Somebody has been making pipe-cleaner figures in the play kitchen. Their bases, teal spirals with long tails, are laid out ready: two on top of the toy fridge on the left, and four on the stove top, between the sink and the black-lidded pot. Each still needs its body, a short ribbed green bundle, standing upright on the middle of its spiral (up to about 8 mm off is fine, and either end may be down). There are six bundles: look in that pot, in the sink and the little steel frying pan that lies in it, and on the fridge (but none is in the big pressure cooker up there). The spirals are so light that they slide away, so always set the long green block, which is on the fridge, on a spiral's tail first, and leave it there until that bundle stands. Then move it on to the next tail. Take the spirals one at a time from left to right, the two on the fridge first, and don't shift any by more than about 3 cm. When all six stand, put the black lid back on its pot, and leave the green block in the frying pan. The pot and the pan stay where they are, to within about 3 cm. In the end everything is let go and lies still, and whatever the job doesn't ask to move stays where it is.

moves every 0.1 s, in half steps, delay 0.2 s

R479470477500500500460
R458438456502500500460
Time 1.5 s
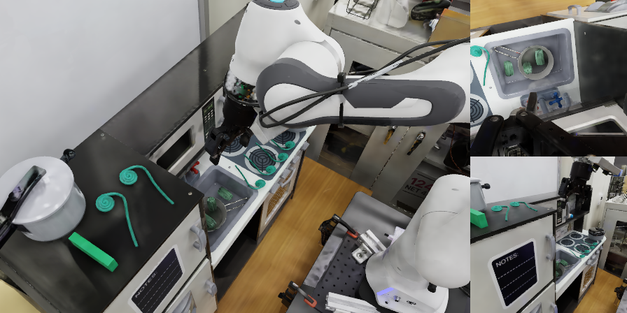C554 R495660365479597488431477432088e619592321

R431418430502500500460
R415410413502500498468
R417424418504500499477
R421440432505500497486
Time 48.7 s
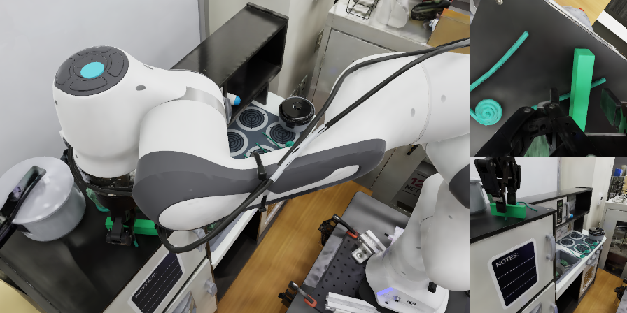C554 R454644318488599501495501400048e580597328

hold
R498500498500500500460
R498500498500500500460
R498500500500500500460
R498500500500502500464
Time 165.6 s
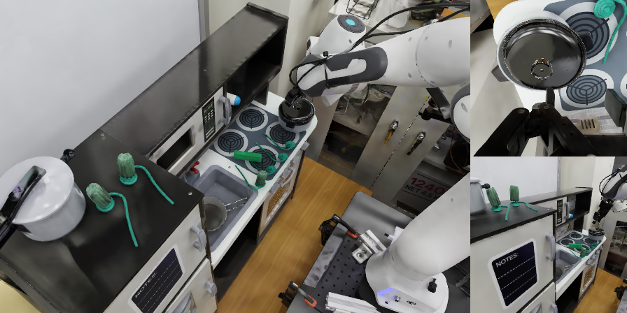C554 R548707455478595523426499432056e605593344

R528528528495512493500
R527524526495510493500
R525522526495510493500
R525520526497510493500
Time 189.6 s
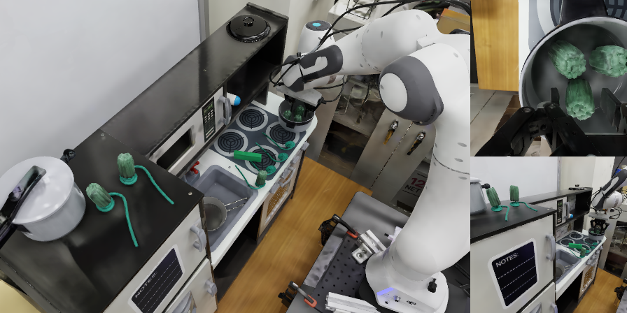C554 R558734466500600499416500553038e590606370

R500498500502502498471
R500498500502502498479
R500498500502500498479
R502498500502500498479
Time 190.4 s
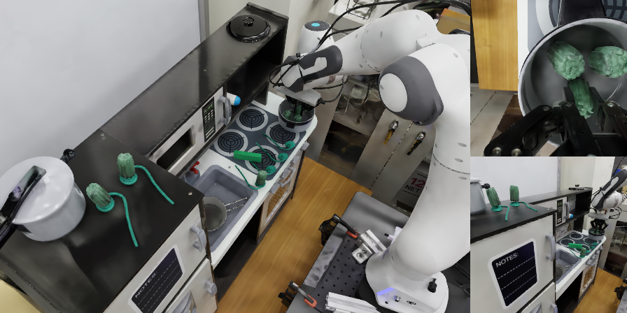C554 R557734466500600499416501554021e590606370

R504480499
R504460499
R503414496
R501374492
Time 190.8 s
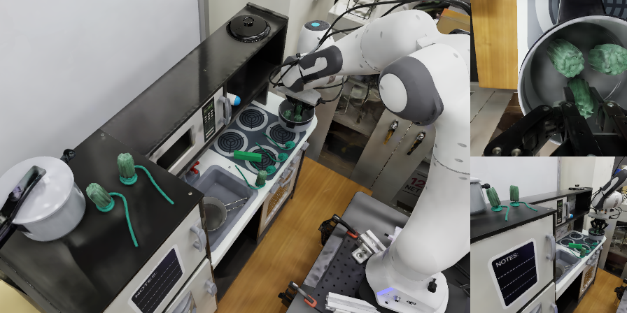C554 R557733467501600500416500554021e591605368

R494370471496484501490
R486380454495470503490
R479412432495458503490
R475438418493452503490
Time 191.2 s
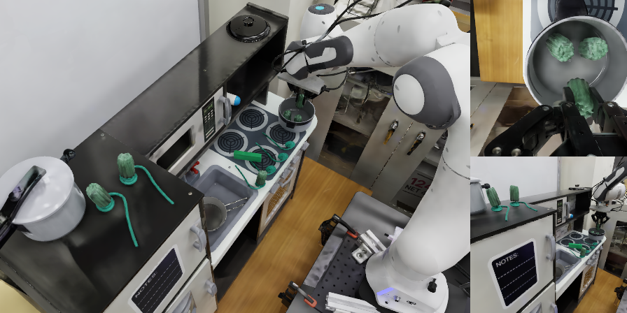C554 R556716466500600502413499550021e594601362

R480466425493460503490
R479476420495458503490
R478480414495454503490
R482484427496462501490
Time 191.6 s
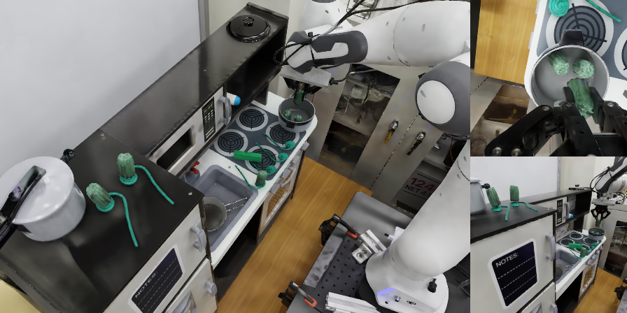C554 R552708457498600501406498533021e598597353

R477490422496460501490
R472494415497456504490
R476498428497462504490
R472504425497460504490
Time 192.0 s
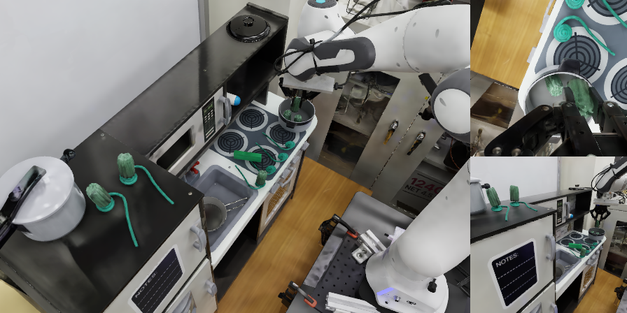C554 R548707446497600499401497515021e601594347

R466510425499456506490
R470512439499462506490
R465518434499460506490
R461522432499458508490
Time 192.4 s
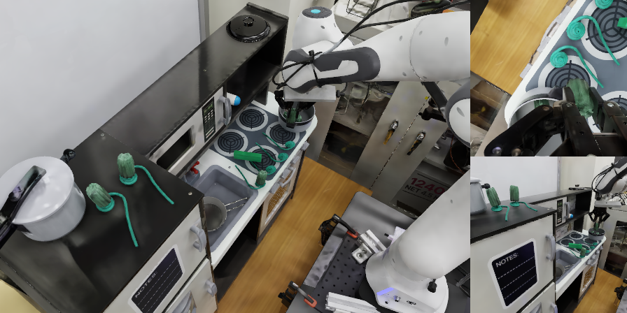C554 R543708436497600498400497496021e603593343

R466520443499464508490
R462524438499462508490
R459526434499458510490
R463522444499464510490
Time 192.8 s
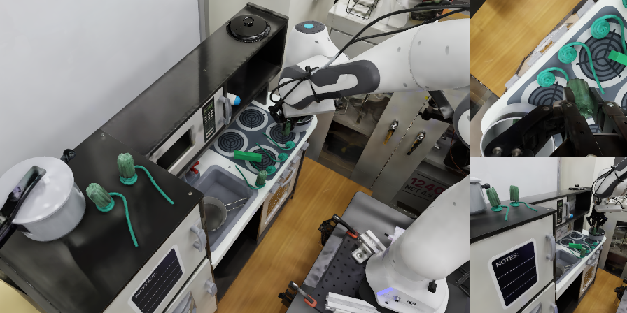C554 R539712427497600497402496479021e603593340

R462524442499464508490
R465524447499464508490
R465522449499466508490
R473516462497474508490
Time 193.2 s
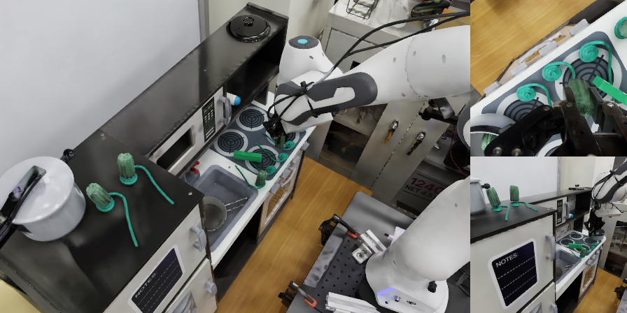C554 R534717418496600496408495462021e603593339

R478516473497478508490
R482518481499478508490
R484520486499480508490
R484522486499482506490
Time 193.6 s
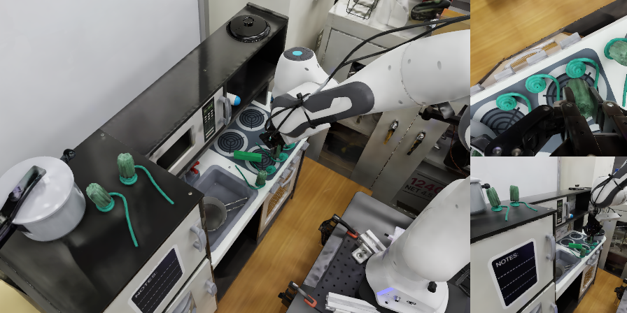C554 R531720413495600495413494452021e603593338

R482520487497484506490
R481520491497484506490
R481520493497486506490
R480522495497486506490
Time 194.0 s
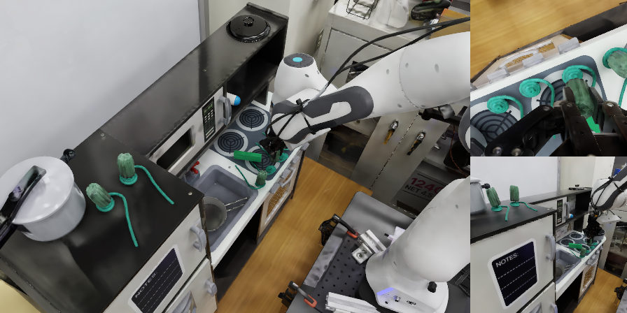C554 R531722410495600495416493446020e602593339

R482520495497488506490
R484514498497492506490
R486510500497494504490
R486506502497494504490
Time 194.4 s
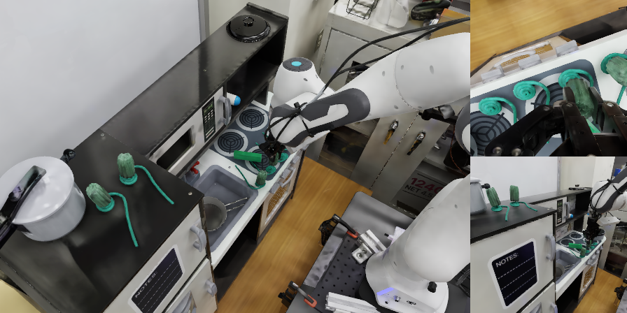C554 R530724409494600495419492442020e601593339

R486504502497496504490
R486504502497496504490
R487504504
R491502507
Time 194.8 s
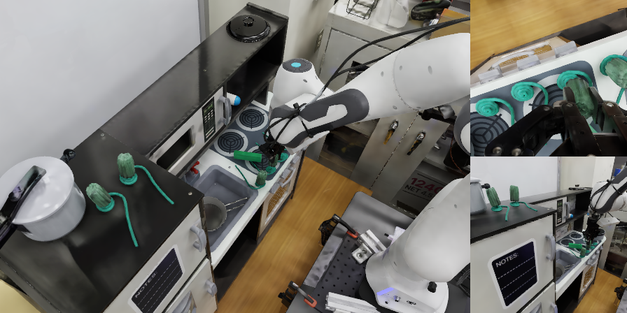C554 R529725409494600494420491441020e601593340

R495500507
R497498508
R499498506
hold
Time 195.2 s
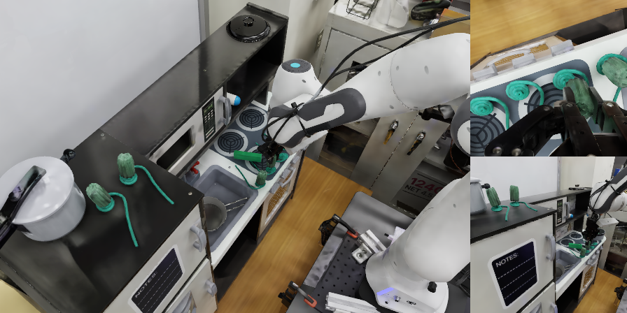C554 R528725409493600494420490440020e600593340

hold
hold
hold
hold
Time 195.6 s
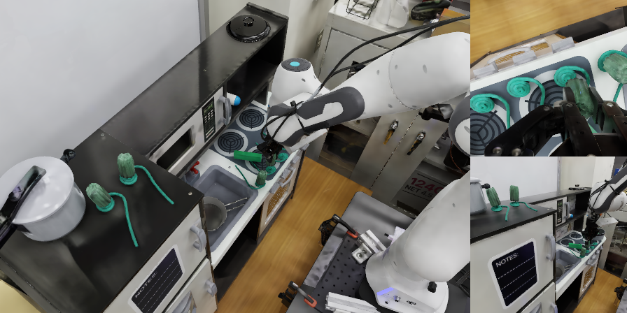C554 R528725410493600494420490441020e599593341

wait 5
R504504499
R504510499
R504512499
R507518497
R507522497
R506520499
R504522499
R504524501
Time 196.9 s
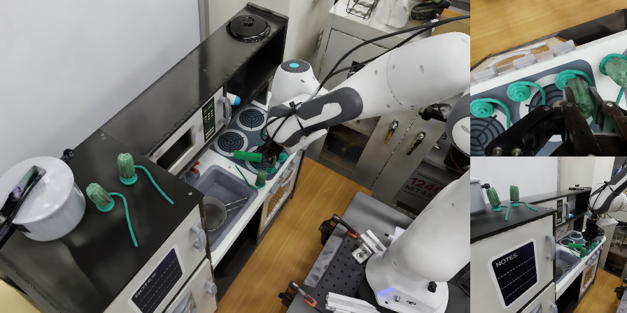C554 R529727409494599492420490441020e599593342

R502522502
R502520502
R499518504
R499514504506500503490
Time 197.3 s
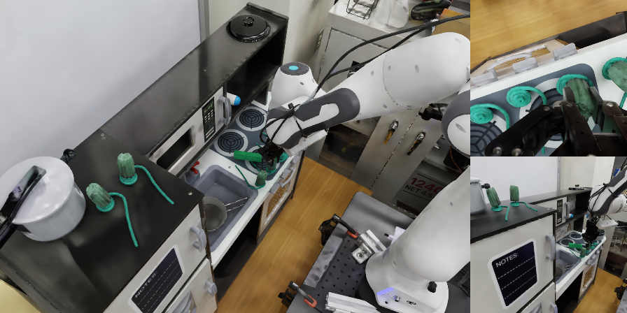C554 R529729409494599492420490441020e598594343

R500510502506500503490
R500508502
R500506500
R500506502
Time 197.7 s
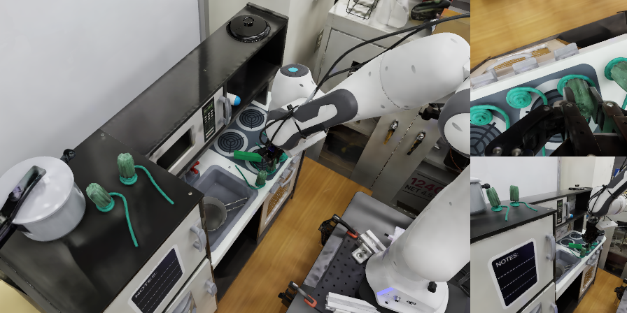C554 R529730409494599492420490441020e597594343

R502506500
hold
hold
hold
